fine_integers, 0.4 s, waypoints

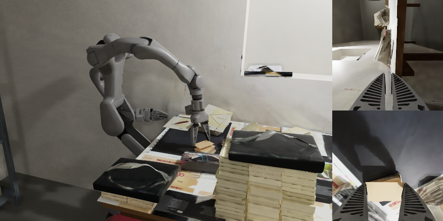R 617 -157 62, 16 -12 -98, 57 82 0, 97. L 261 240 24, 98 19 -1, -1 0 -100, 16. Camera 958 -1667 806, -32 88 -34, 94 34 0
61676,-15730,6210,8723,28154,-944,9736,26132,23968,2407,-13020,10721,-10582,1641

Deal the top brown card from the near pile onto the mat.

47729,-15969,5556,1822,29379,-117,9640,26132,23988,2410,-13024,10723,-10576,1756
